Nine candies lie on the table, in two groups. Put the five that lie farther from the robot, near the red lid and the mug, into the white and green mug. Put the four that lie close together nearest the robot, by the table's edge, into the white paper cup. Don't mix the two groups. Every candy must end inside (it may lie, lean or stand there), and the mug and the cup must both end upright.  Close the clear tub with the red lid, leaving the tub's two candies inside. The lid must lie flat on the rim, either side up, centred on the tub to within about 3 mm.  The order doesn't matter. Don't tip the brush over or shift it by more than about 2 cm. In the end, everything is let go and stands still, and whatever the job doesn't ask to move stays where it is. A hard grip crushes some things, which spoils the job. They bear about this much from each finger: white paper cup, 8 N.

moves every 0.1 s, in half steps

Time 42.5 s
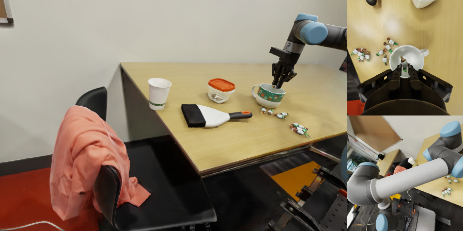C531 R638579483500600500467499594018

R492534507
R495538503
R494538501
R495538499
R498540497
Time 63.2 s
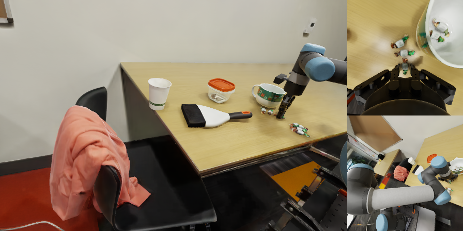C531 R640602452500600501566499576029

R500502500497498499471
R500502500500500500474
R500502500500500500482
R500502500500500500482
R500502500498500501482
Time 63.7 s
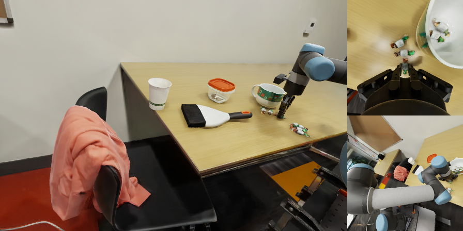C531 R640602452500600500565500576018

R500494500
R500488500
R500476500
R502468503
R501462506
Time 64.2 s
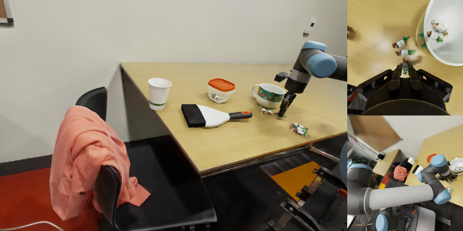C531 R640599452500600499565501576018

R501460506
R500460509
R500458512
R501458513
R500458512
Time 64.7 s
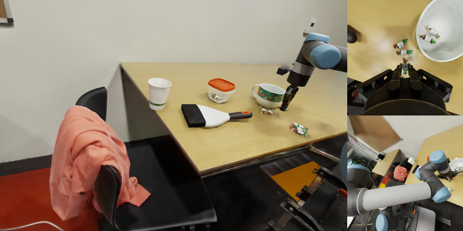C531 R640592453500600499565501576018

R499460514
R498460517
R499460519
R498460517
R497462518
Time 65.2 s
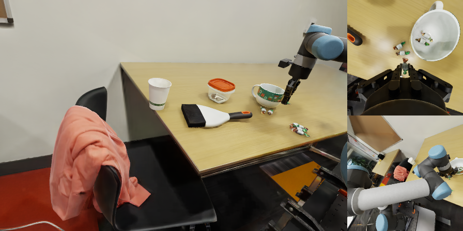C531 R639585456500600499565501576018

R496462521
R497462523
R498462522
R497464523
R497464523
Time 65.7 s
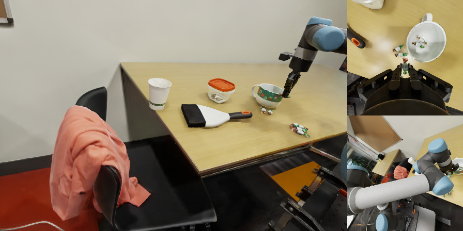C531 R639579460500600499565501576018

R497472518
R499484510
R500492504
R499492503
R499492503
R499494503
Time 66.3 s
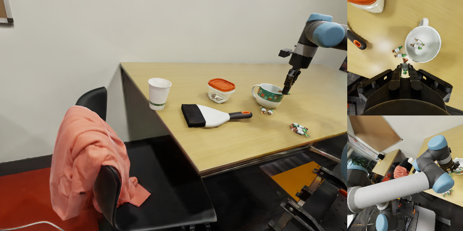C531 R639576462500600500565500576018

hold
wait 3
R498500513
R498500524
R496502532
R495506531
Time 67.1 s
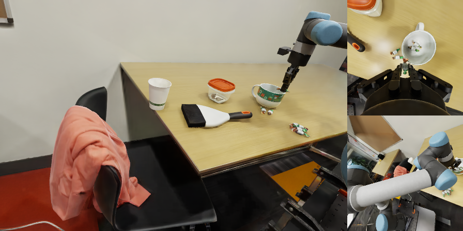C531 R638575466500600500565500576018

R495510531
R496512530
R496514530
R495514531
R494518529
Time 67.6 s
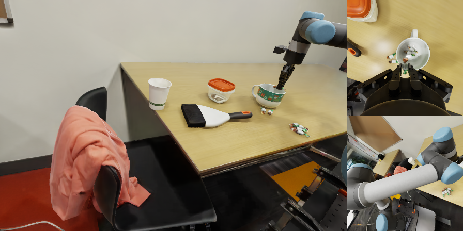C531 R637576473500600501565500576018

R495520528
R495522528
R495522528
R495528524
R498532520
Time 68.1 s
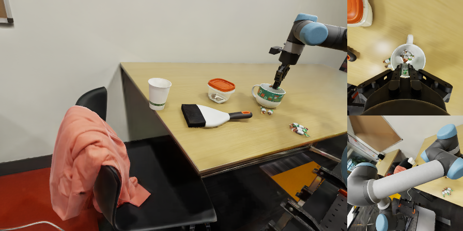C531 R636579479500600501565500576018

R498534520
R498534520
R496536514
R499540505
R499542503
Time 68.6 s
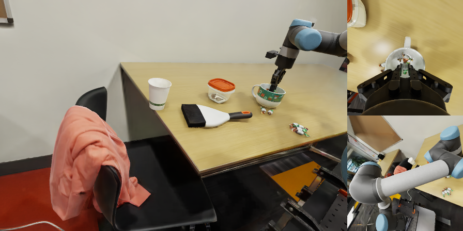C531 R636585483500600501565500576018

R498544501
R499544498
R499542498
R500534496
R500526496
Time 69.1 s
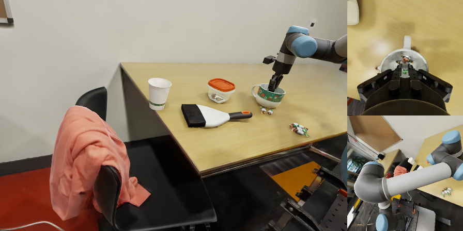C531 R636591484500600501565499576018

R500518496
R500516496
R500514496498500501514
R500512496498500501509
R500512496498500501509
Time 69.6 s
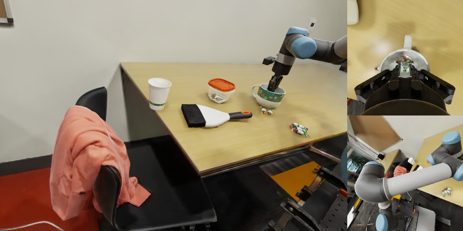C531 R636592484500600500565500576027

R501508497
R501494497499502498500
R501480497500504500500
R502468499500506500500
R501462502500506500500
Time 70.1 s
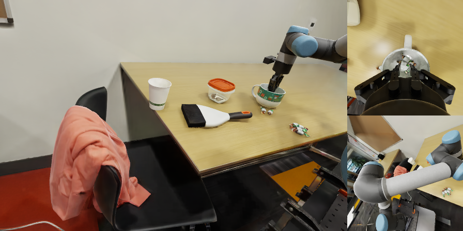C531 R636591483500600500567501575027

R501460502502512499500
R501456502502516499500
R499456503502518499500
R500456504500516500500
R500456504502516499500
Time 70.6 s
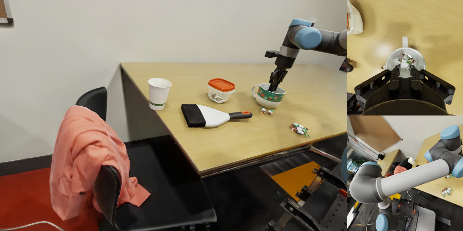C531 R636584483500600499575501567027

R500454504502518499500
R502454503502518499500
R502454503502518499500
R499466503503510501500
R500476504503506501500
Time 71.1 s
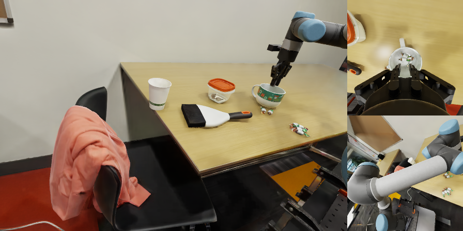C531 R636577483500600499583501556027

R500486504
R502486503
R503488501
R503488501
R501492502
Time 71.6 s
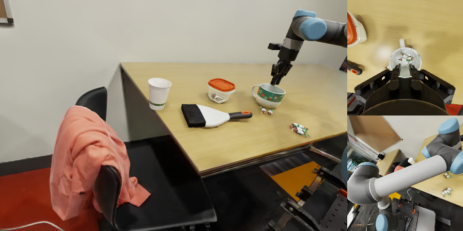C531 R636576483500600500583501556027

R501496502
hold
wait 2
R498500497502502499500
R497502486503512498500
R491504468508524498500
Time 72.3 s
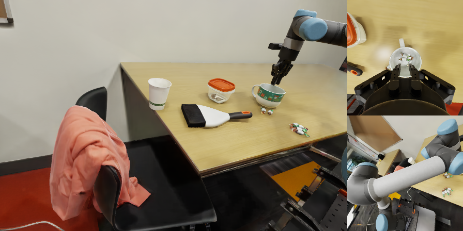C531 R636575482500600501585499552027

R486508451511536499500
R479508436515544498500
R477510423516550500500
R475510411520554502500
R474510402519554505500
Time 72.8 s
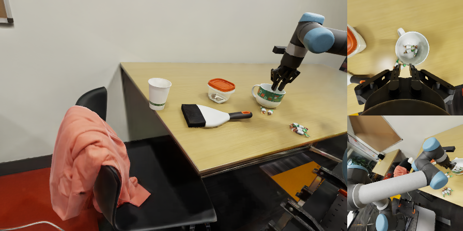C531 R632577466503599514598495517027

R473510400519554505500
R475506404517548506500
R477506414516542507500
R481504430513532506500
R487504457506520503500
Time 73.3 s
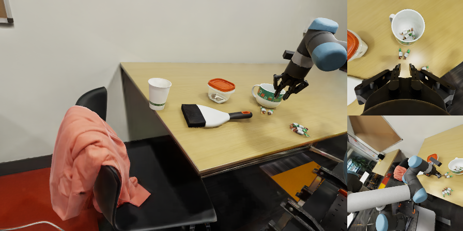C531 R627578447505597525598500483027

R493504479503508501500
R496504493
R497504495
R498502497
R498502497
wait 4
R503506510507514496506
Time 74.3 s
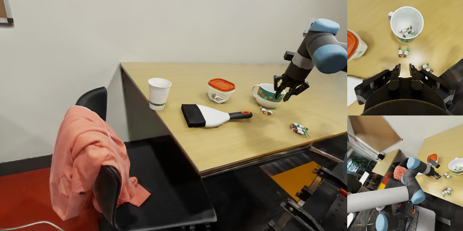C531 R627578445506596526598500480027

R507512521513526490506
R509518527518536487505
R509520527518534487500
R510520526518534487500
R509522525517534486500
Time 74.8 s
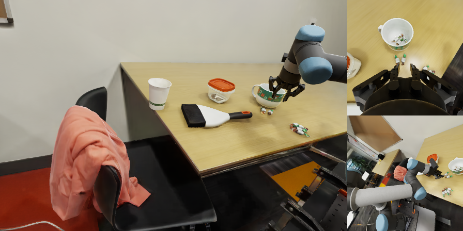C531 R628581451520592535591496458033

R509524525517536486500
R509524525518536487500
R509526525518536487500
R509526525518534487500
R507528521518534487500
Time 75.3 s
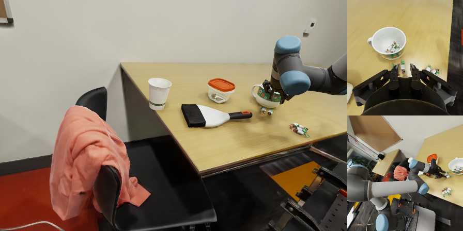C531 R630586456542582539573495432033

R508530518518534487500
R507532517518536487500
R506532515517536486500
R504534511513526490500
R504536507509516492500
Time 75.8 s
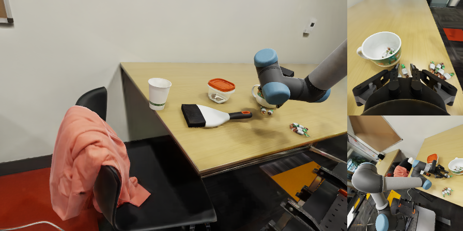C531 R632592459559572536553499415033

R503534505505510497500
R502534503502506496500
R501534502
R501536502
R501526502
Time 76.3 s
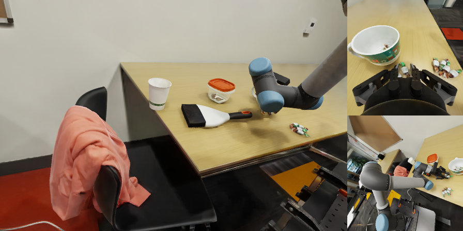C531 R632599459561571536551500414033

R499520503
R501510502
R501508502
hold
hold
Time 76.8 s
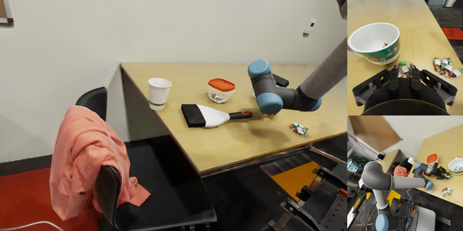C531 R632601460561571536551500414033

R501502502500502500467
R500502500500500500467
R500500500500500500470
R500500500500500500479
R500500500500502500479
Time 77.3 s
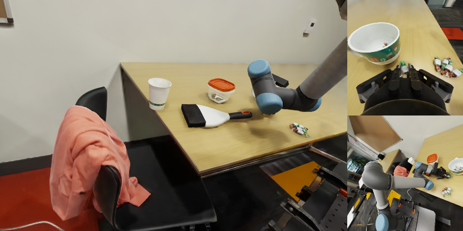C531 R632601460561571536550500414021

R500500500500500500479
R500494500
R500488500
R502476499
R502468499499500503490
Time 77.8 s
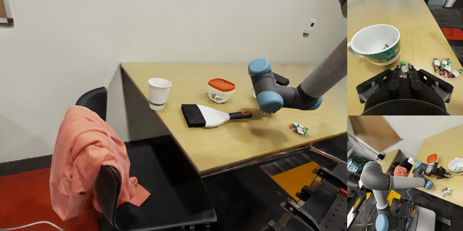C531 R632599460561571536551500414021

R500462500
R500462500498500504490
R500464500493502511490
R500464500489502520490
R501464502487502526490
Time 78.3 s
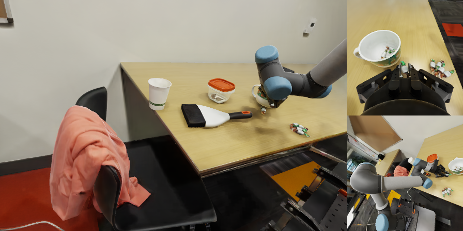C531 R632592460555578531550499414020

R500462504487500526490
R501460506487500526490
R501460506487500526490
R501460506487500526490
R502460508487500526490
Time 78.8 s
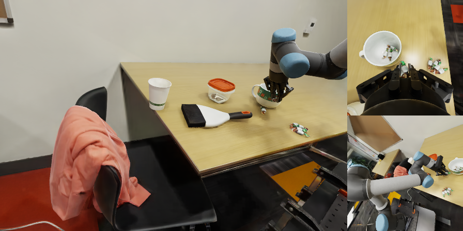C531 R631585460537591521551499414020

R502460508487502526490
R501460511487502526490
R501460511487502526490
R502460512487500526490
R503462514487500526490
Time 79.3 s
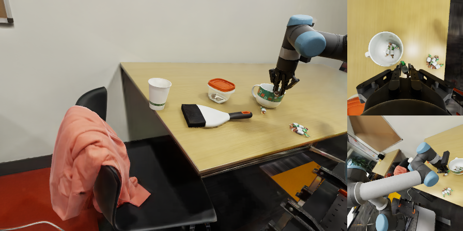C531 R631578462517598510550500414020

R503462517487500526490
R503462517486500524490
R503470514489500520490
R504478511491500517490
R504488507496502509490
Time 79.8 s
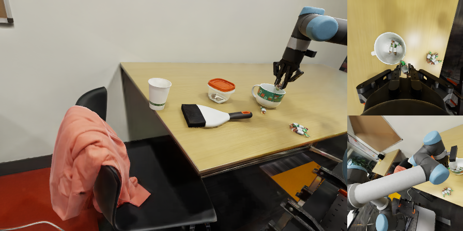C531 R632572465501600500551500414020

R502494503
hold
hold
R503500514
R505500525
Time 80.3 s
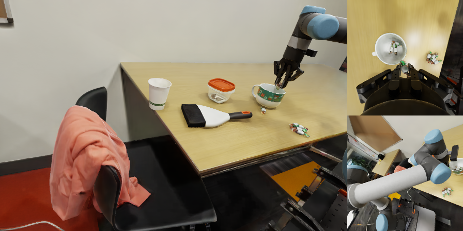C531 R632571466500600500550500413020

R507500533
R508502530
R508504530
R508506530
R509506532
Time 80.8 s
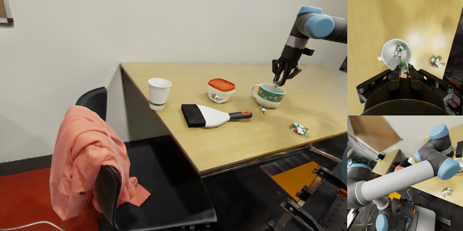C531 R633572473500600500550500413020

R509506532
R508508530
R507512528
R507516528
R507516528
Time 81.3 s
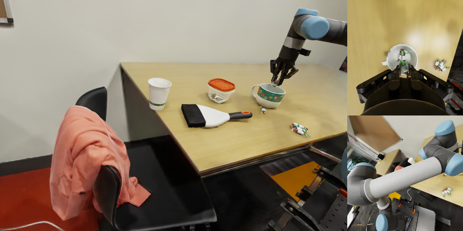C531 R635574480500600500550500413020

R506522519
R504528511
R504532507
R504532507
R503532505
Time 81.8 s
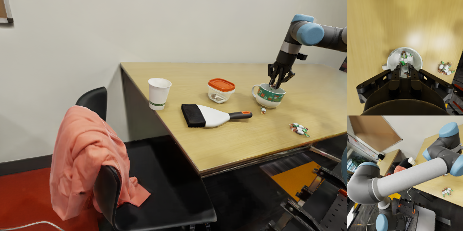C531 R636580483500600500550500413020

R501532502
R500534500
R502536499
R501534497
R501532497
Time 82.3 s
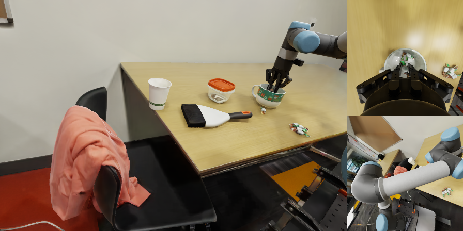C531 R636587484500600500550500413020

R500524496
R501518497
R500510496
R501506497
R501504497498500501514
